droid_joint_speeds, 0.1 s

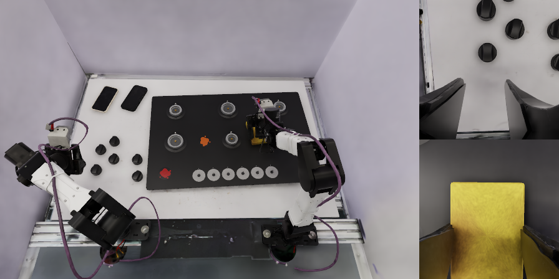R joints 11 104 54 7 0 0, 433 -213 49, 72 15 -68, 21 -98 0, 70. L joints 59 63 52 -52 38 48, 192 462 172, 71 -1 -71, 1 -100 2, 46. Camera -166 5 992, 50 -1 -87, 3 -100 2

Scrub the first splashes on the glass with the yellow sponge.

[0.04, -0.28, -0.40, -0.02, 0.04, 0.03, 0.65, 0.00, 0.00, 0.00, 0.00, 0.00, 0.00, 0.46]
